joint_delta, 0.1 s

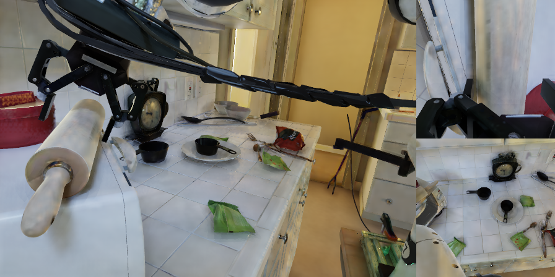R joints 22 10 6 -96 1 129 83, 628 341 239, 32 23 -92, 75 53 39, 80. Camera 323 639 360, 30 -90 -31, -94 -34 6

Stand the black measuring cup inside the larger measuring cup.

R495425499459515456493501
